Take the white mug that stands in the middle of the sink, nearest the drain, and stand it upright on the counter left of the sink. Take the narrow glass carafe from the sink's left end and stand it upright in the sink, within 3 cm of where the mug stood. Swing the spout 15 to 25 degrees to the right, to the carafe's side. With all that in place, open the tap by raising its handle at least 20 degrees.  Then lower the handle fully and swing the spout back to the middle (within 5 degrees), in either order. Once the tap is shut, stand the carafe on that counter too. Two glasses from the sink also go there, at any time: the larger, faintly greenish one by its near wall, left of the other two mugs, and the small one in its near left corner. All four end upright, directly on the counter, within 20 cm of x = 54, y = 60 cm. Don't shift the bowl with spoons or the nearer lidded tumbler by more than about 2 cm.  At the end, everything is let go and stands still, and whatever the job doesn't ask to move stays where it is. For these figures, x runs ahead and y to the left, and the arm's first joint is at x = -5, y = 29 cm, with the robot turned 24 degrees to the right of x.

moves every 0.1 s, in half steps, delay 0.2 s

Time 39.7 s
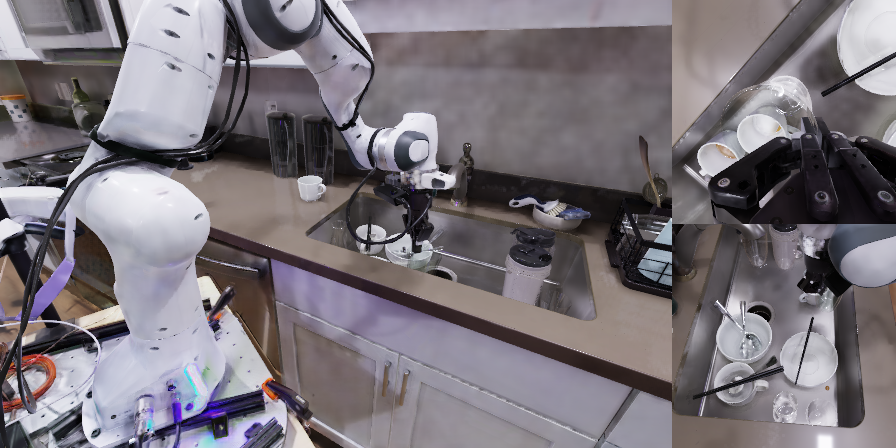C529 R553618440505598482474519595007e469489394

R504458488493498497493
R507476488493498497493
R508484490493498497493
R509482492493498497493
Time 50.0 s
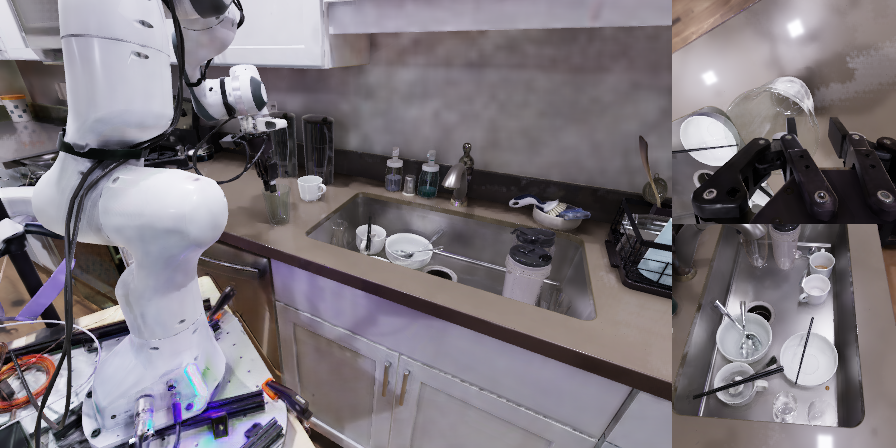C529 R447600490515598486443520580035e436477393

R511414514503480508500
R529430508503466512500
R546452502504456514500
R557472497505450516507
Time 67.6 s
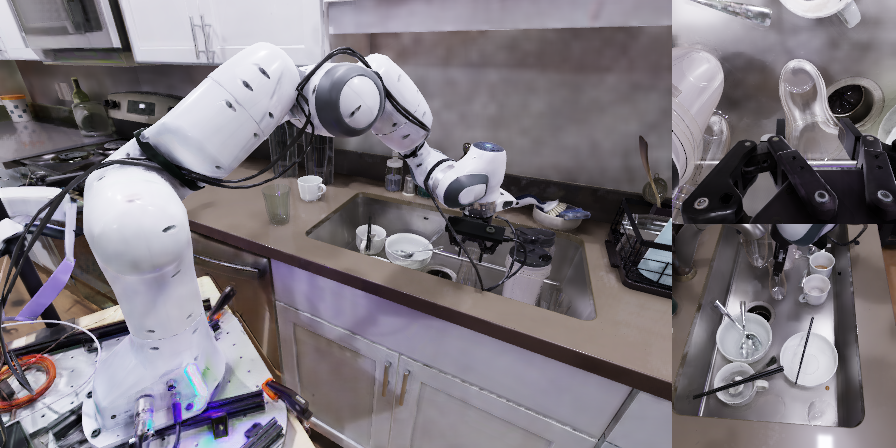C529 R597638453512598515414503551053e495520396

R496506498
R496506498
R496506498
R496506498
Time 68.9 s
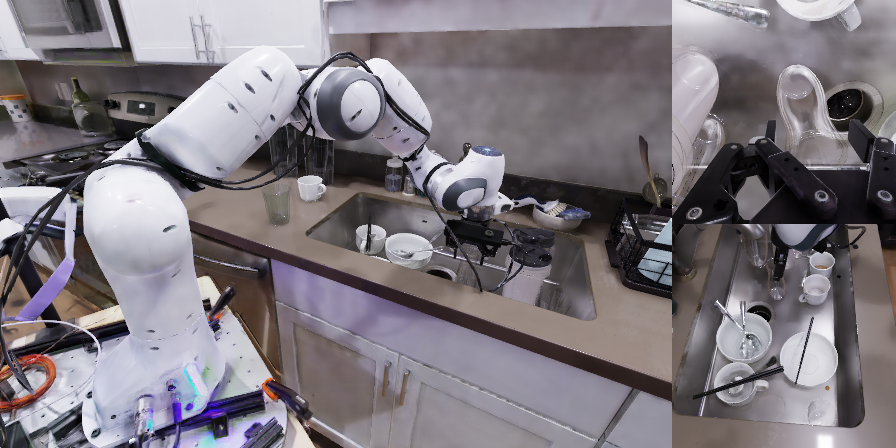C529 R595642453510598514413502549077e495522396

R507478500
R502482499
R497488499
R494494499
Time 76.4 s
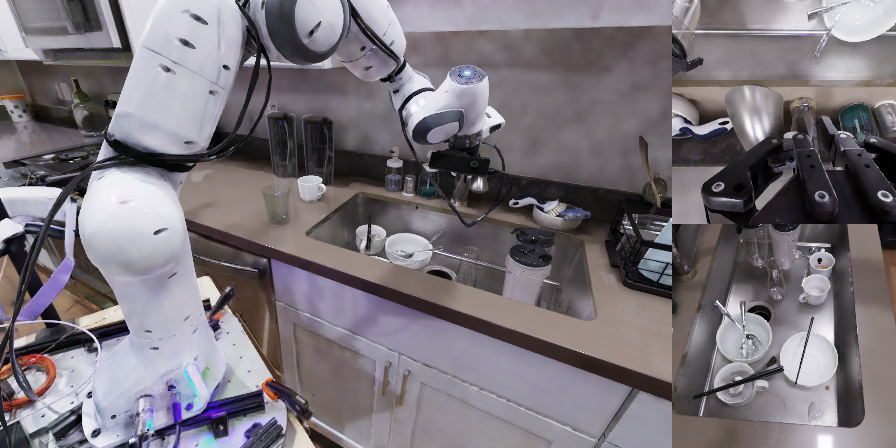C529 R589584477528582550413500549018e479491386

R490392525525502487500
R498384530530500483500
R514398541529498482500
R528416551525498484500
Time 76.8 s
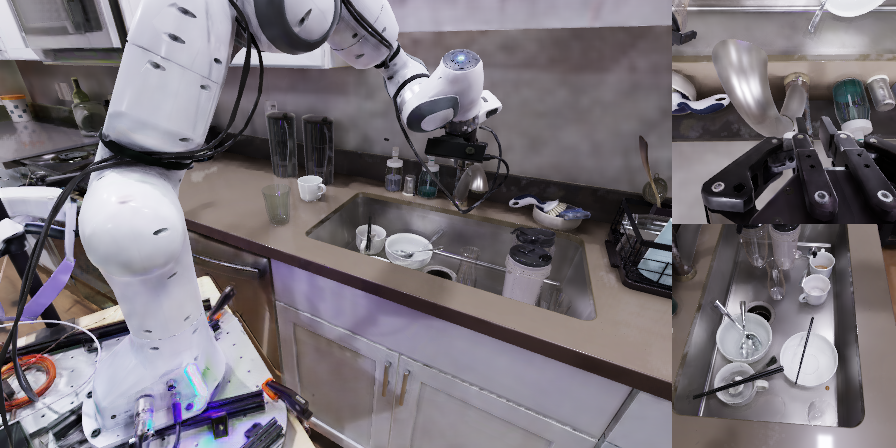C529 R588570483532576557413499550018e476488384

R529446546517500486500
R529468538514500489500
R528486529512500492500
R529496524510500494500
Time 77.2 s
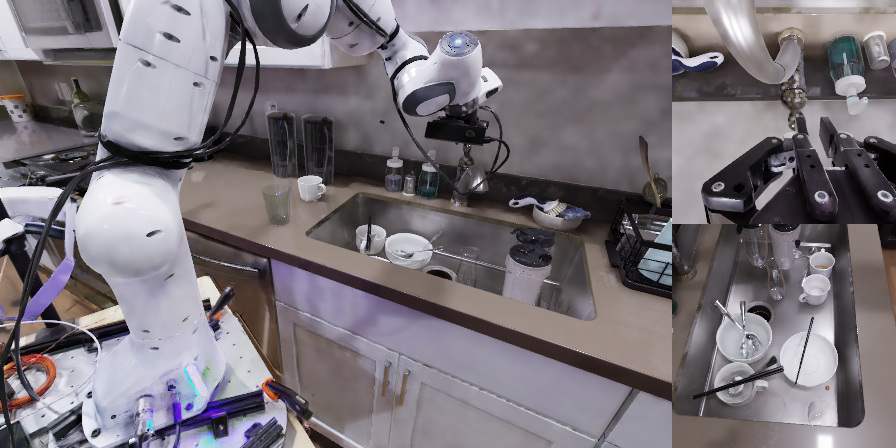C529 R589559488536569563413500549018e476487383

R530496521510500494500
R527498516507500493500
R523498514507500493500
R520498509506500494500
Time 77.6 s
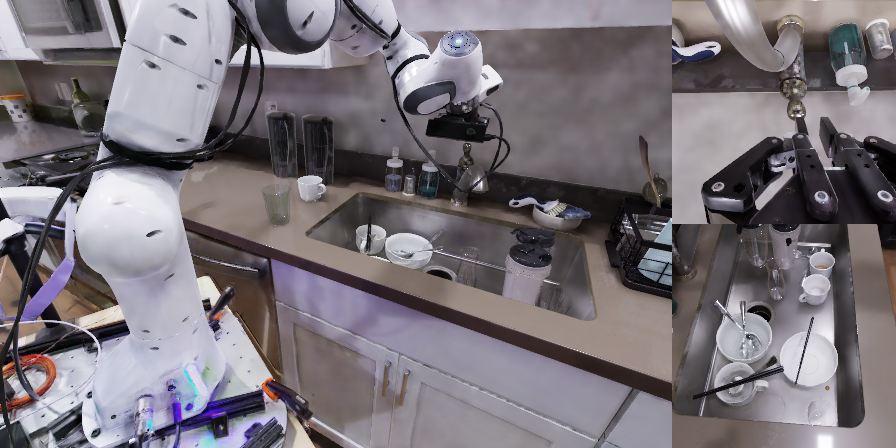C529 R590558491536567565413499549018e477488384

R517500508506500494500
R516500506506500494500
R516500506506500494500
R515502505504500495500
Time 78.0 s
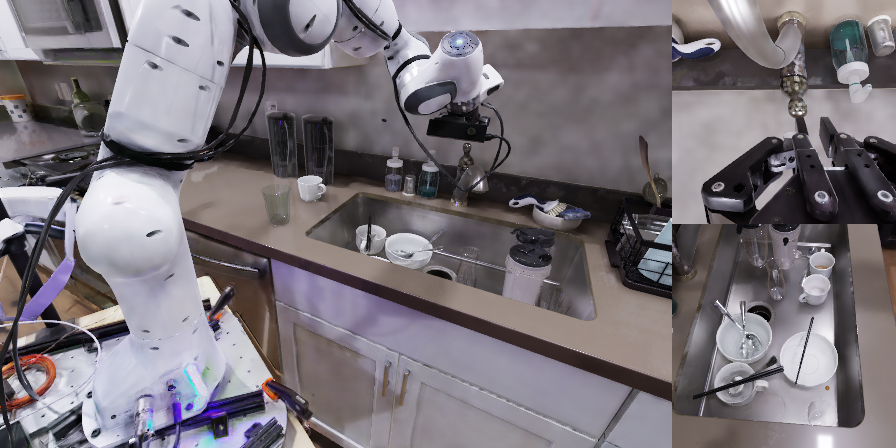C529 R591558491537566565413499550018e477489384

R511502502
R508500502
hold
hold
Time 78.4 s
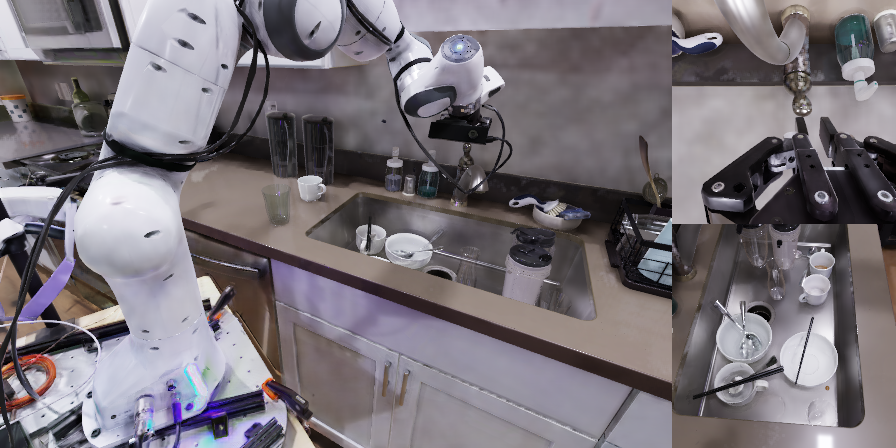C529 R593559492538565566413500550018e478490384

hold
hold
hold
R496500498
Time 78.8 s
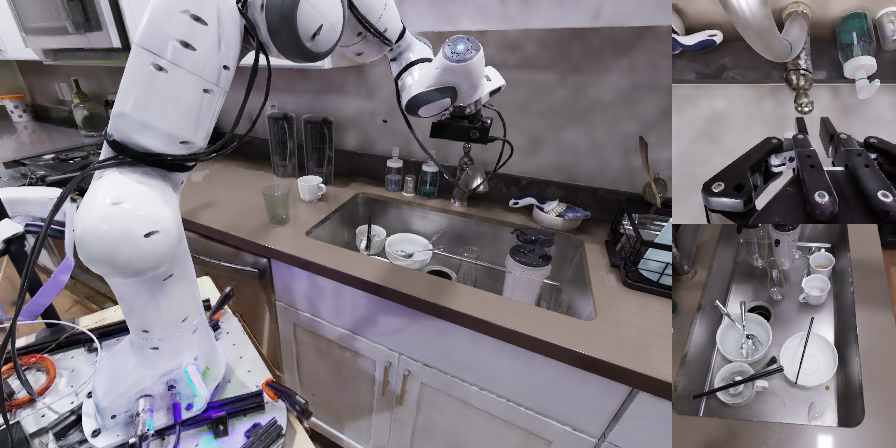C529 R593558492538564567413500549018e479490384

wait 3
R496502498
R496524498
R497548499
R503574508
R510592515
R513578513
R522562527
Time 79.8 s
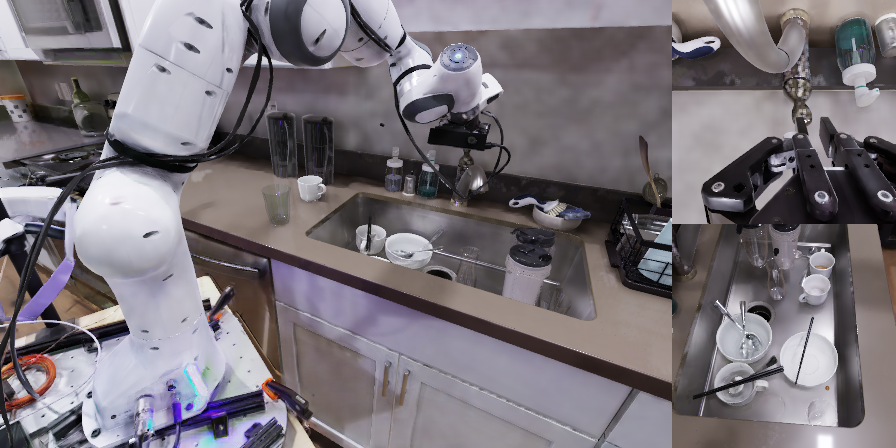C529 R592566493538565566413500549018e481492385

R533542541
R536514546
R535496547
R532486543
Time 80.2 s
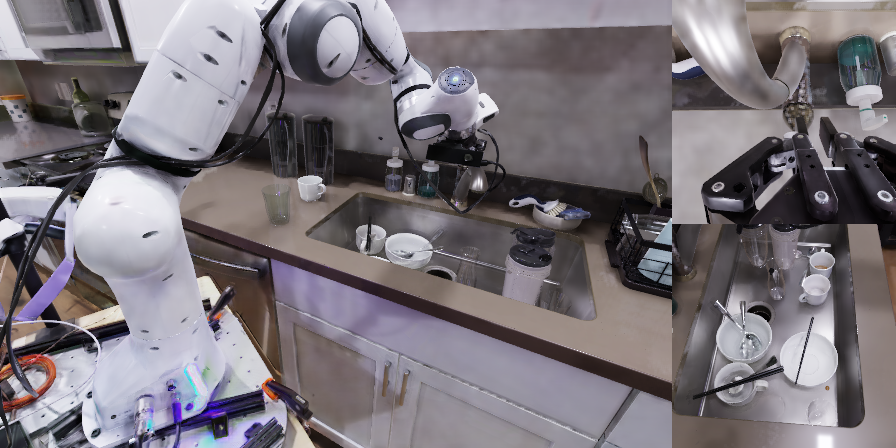C529 R594574496537565566413499550018e484497388

R529482541
R526484540
R525488539
R520492535
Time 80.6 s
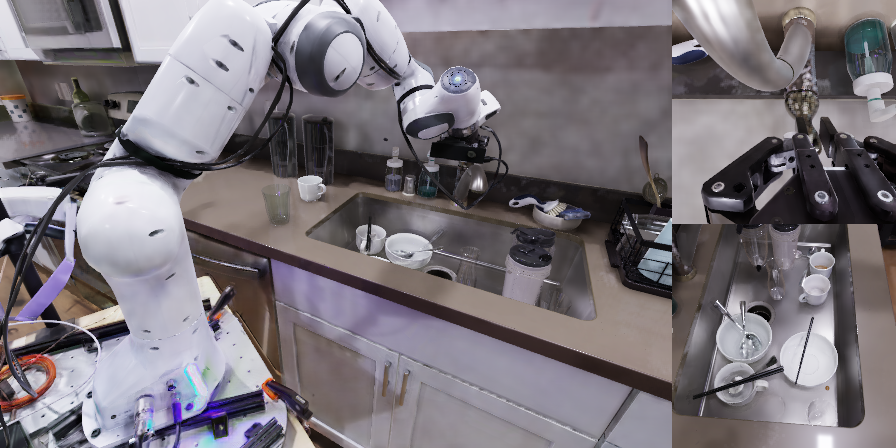C529 R598571500539564567413501550018e486501391

R519492538
R517496539
R517498539
R515500535
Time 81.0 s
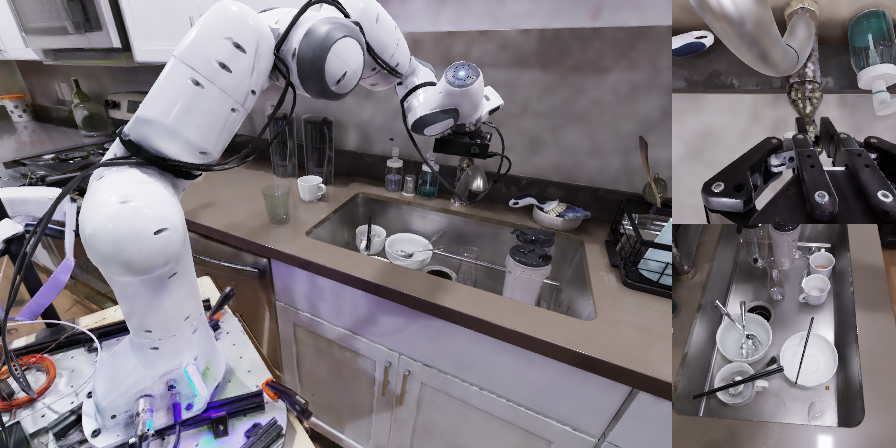C529 R600569502538564567413501549019e486503393

R513502535
R513504535
R514506536
R510508534
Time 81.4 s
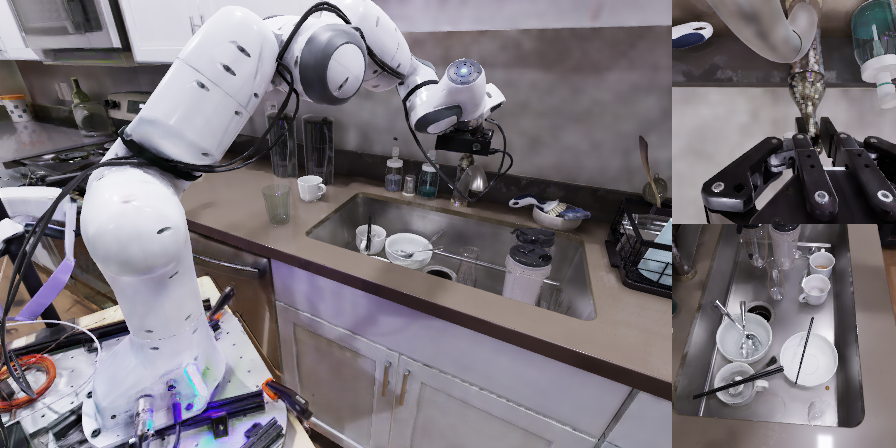C529 R602568504539563567413501549019e487505394

R508510531
R504512526
R501514521
R500514519
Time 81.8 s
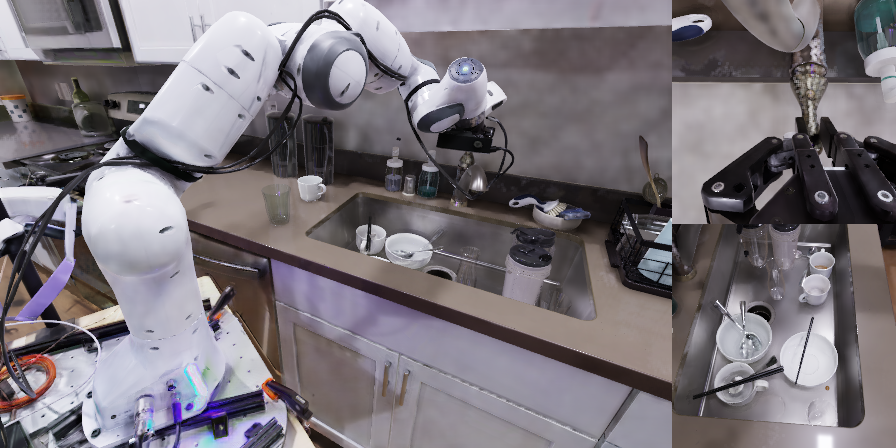C529 R603567506539563567413501550019e487507396

R499514517
R498516515
R496516512
R495516510
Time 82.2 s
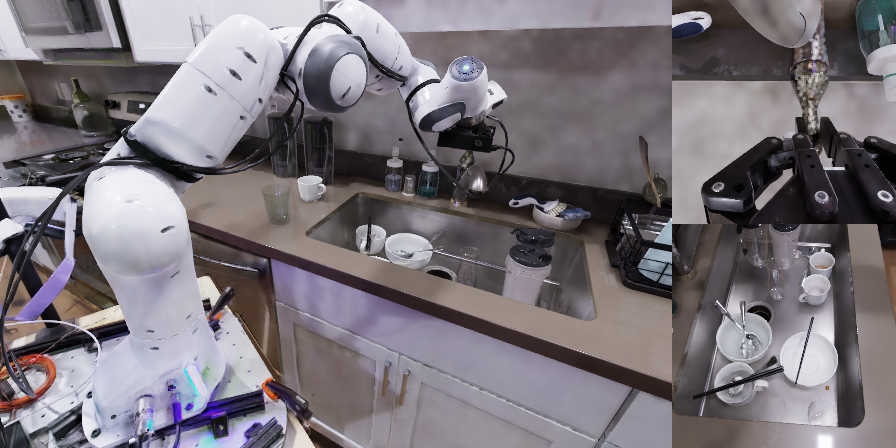C529 R604567507539563567413501550019e487509397

R494516509
R494508506
R500496500
R506486494
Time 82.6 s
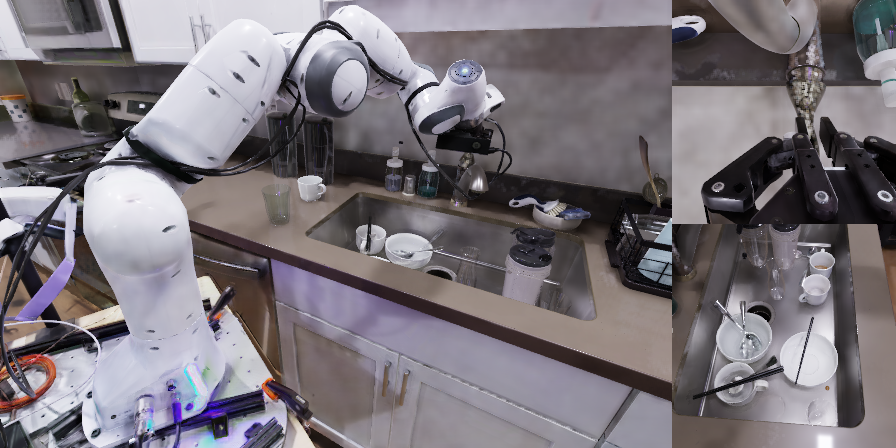C529 R602571509537565566413500549018e488510398

R506484491
R506484491
R503486493
R500492496
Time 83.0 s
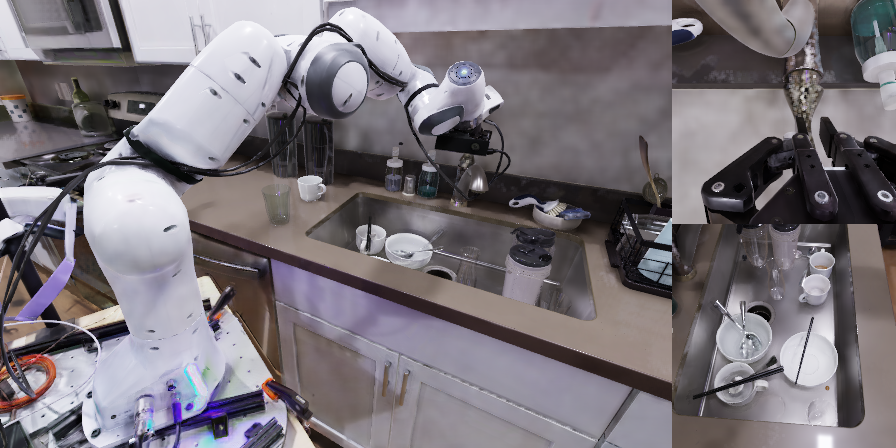C529 R603570509538565566413500549018e488511398

R498494497
R496496498
R496496498
R496496498
R489492483
R481490470
R475476461503500501500
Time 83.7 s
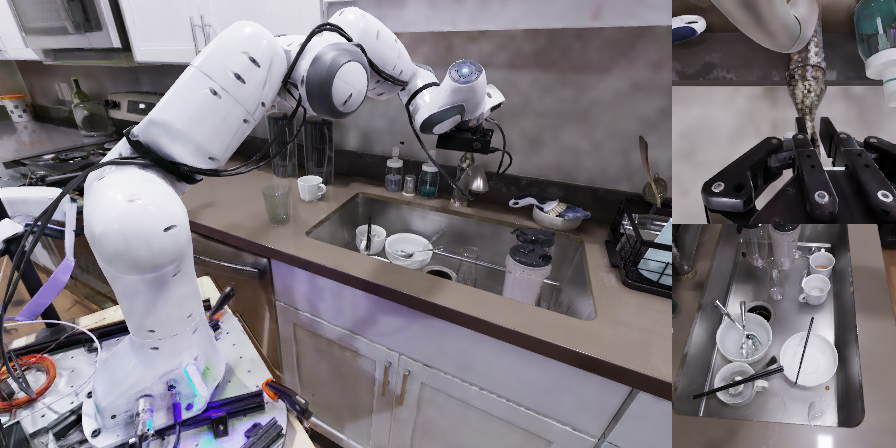C529 R603569509538565566413500550018e487509397

R470468457503500498500
R475454468507498496500
R479444482510498494500
R493454507510498494500
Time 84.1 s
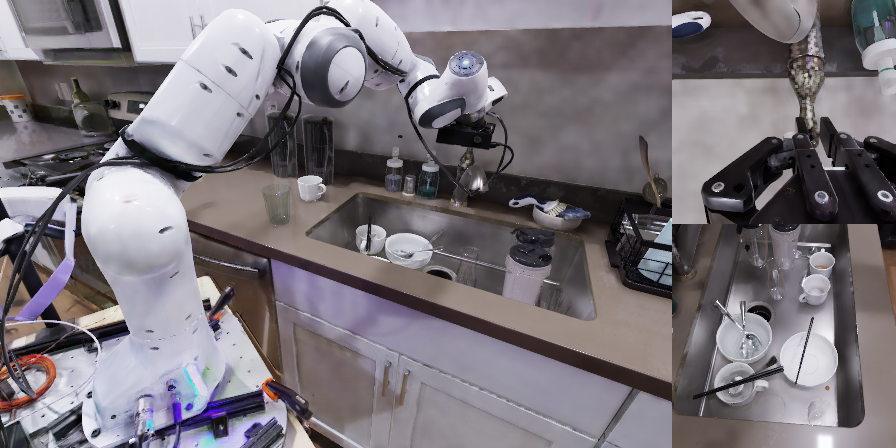C529 R602562505539563567414499551018e486505394

R506470525507498493500
R511492524504498495500
R519508533
R526520538
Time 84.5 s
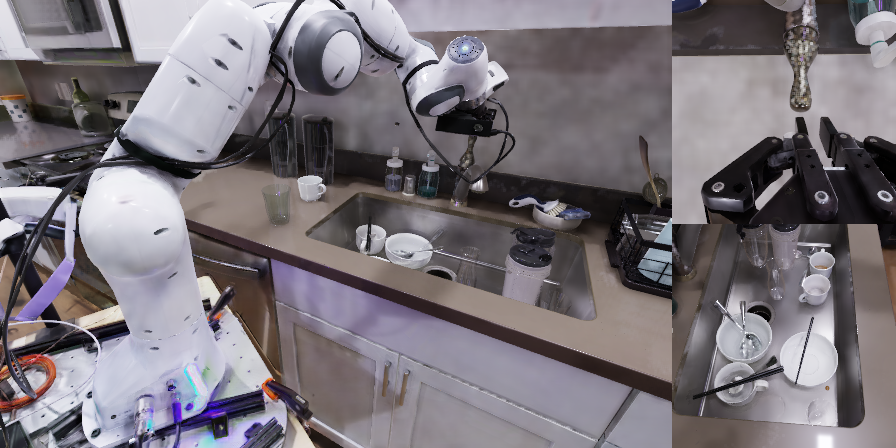C529 R601553506540559570413499550018e485501392

R529528541
R530532540
R530532536
R528528532
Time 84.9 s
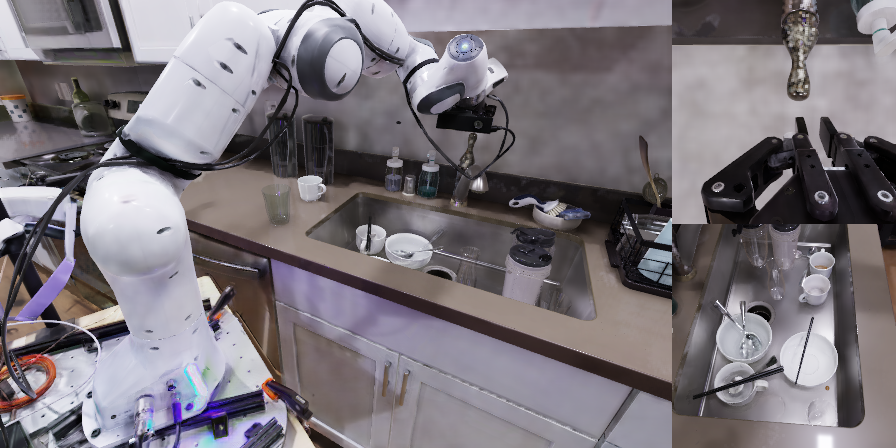C529 R602552510540558571413500550018e486504394

R527526531
R524526530
R524526530
R521526525
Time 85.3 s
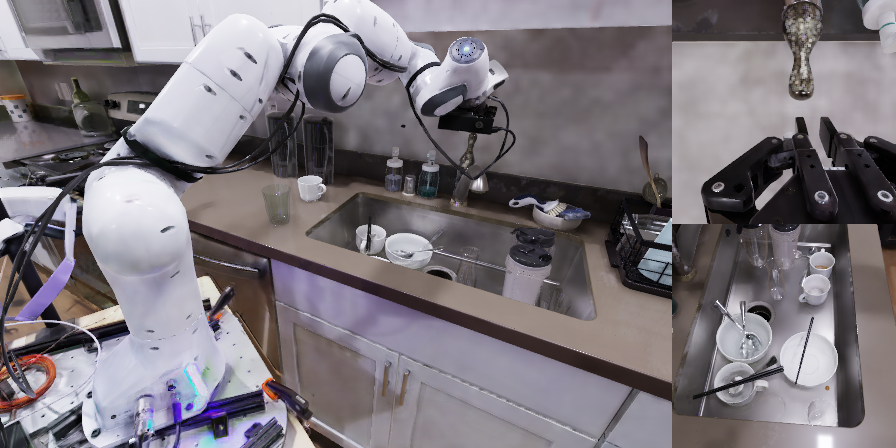C529 R604553513540558571413500550018e487509397

R517526520
R514526515
R510524512
R508524509
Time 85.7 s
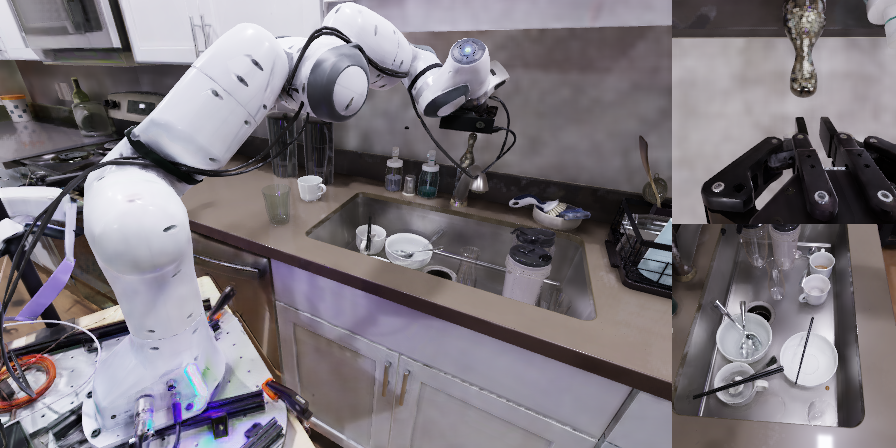C529 R606553515540557571413500550018e488512399

R507520507
R506512506
R504504502
hold
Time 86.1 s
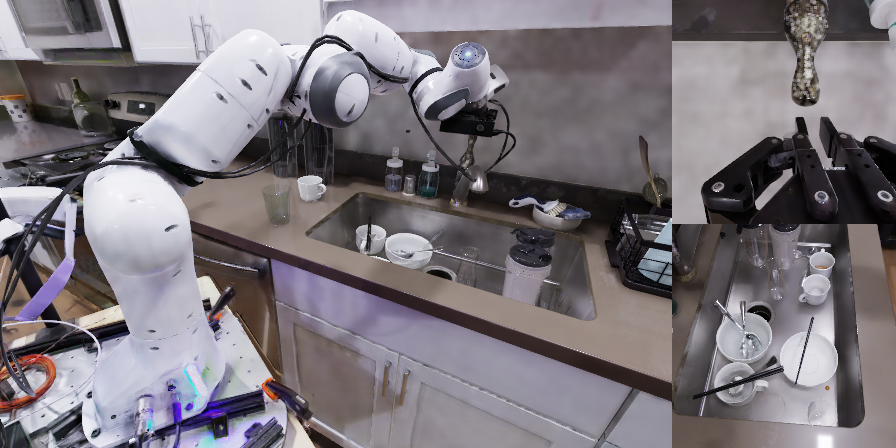C529 R607556516540558571413500550018e489515400

R500496500
R499496498
hold
hold
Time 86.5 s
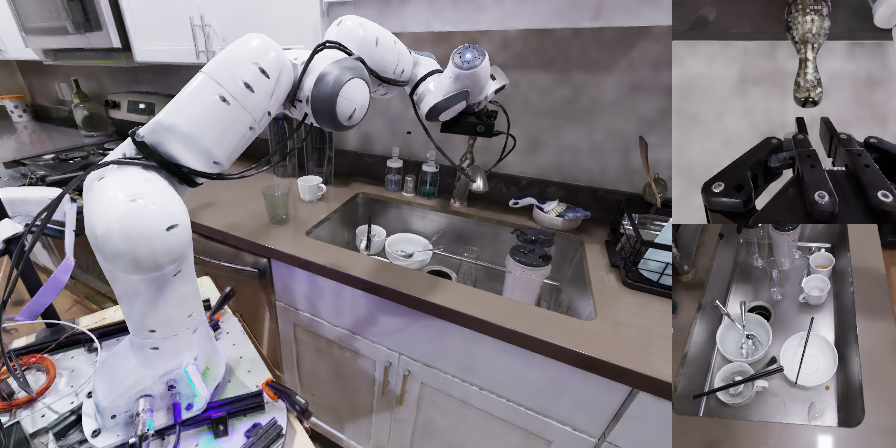C529 R607556517541558571413500550018e489516401

R498502497
R498502497
hold
R498502497
R498502497
R502512499
R506522498497500502500
R507530496495500503500
R508532495495500503500
R503522493
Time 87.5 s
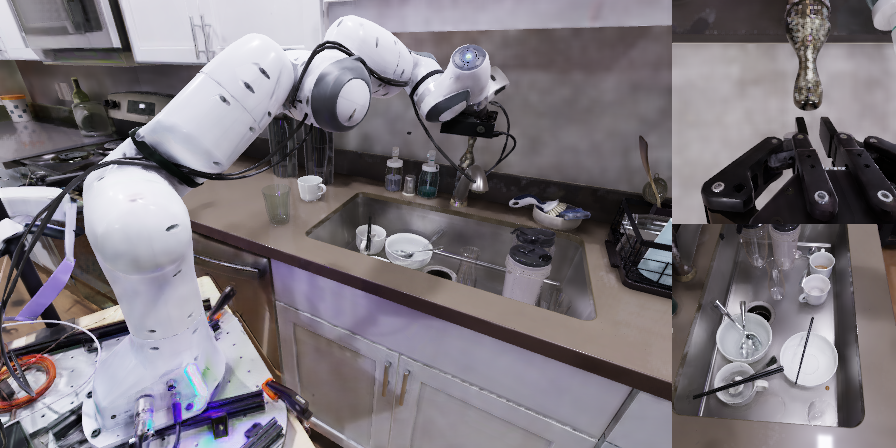C529 R607558516540559570413500549018e489516401

R497512492
R491514487
R488516481
R484518475
R481520470
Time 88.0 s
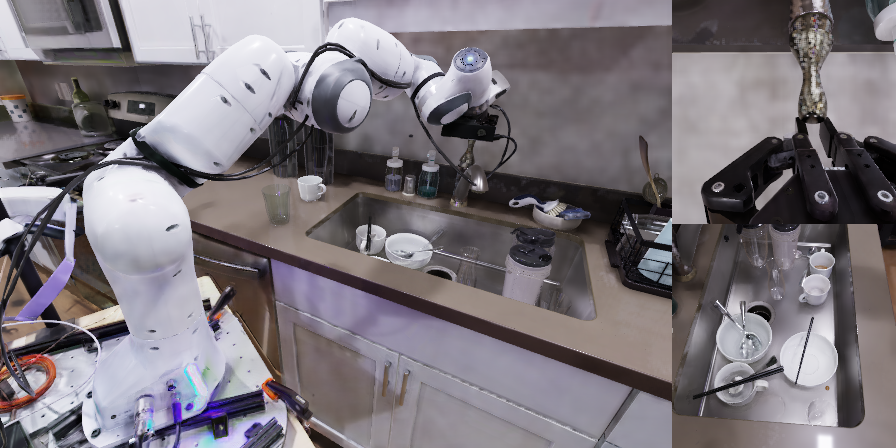C529 R607560515540560569413500550018e489516400

R477522467
R474522467
R473524465
R472526463
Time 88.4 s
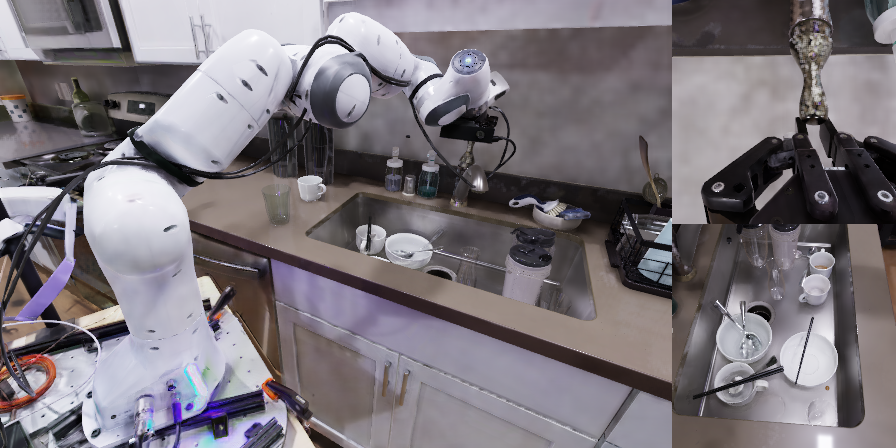C529 R607560513540560569414500551019e489513399

R472528463
R472530463
R475530468
R475530468
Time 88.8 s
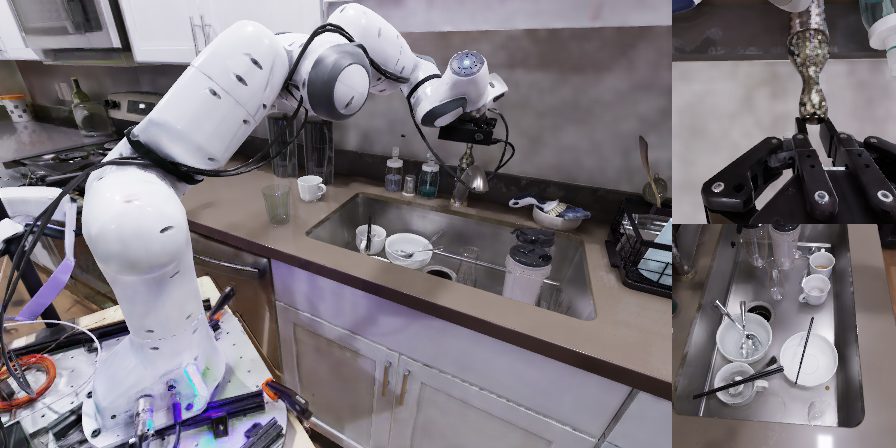C529 R605561511540559570414499551019e488510397

R476532470
R477532472
R477532472
R477534472
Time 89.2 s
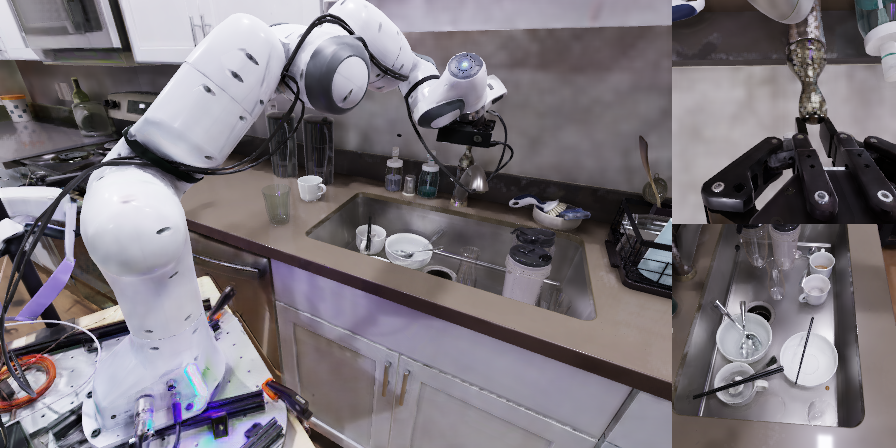C529 R603562509540559570414499550019e488507395

R478534473
R482532476
R484530479
R485528481
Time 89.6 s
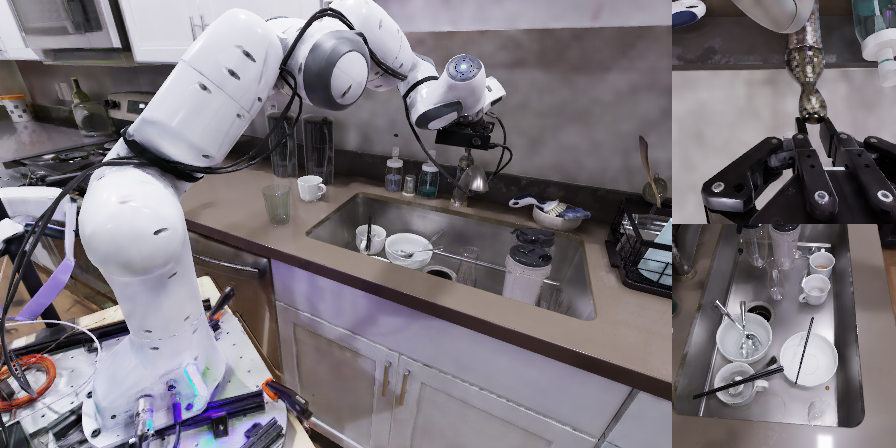C529 R602563507540560570414499550019e487506394

R486526483
R488526484
R490524488
R491522489
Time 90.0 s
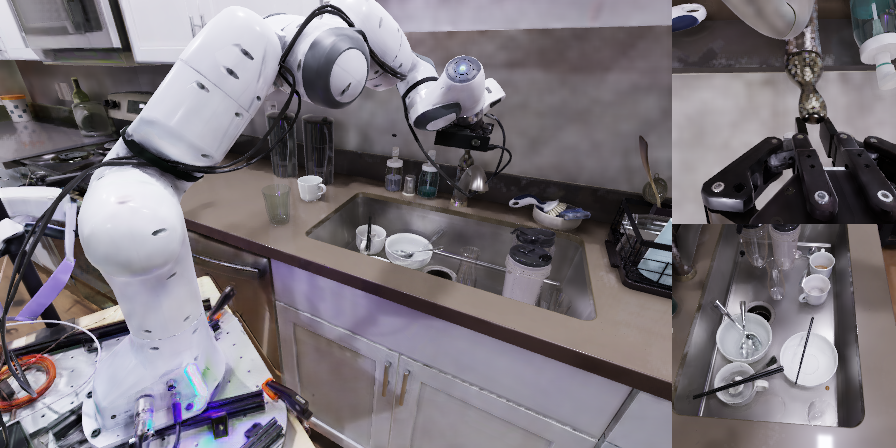C529 R601564506540560570414499550019e487505393

R495518492
R496516493
R497516495
R498514497
